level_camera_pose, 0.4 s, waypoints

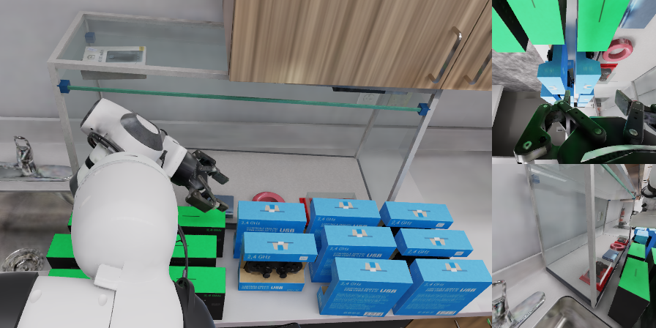R 17 684 571, 76 65 2, -2 0 100, 74. Camera 923, 7 71 70, 100 -10 0
R504671393576565502498500600074

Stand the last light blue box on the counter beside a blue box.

done
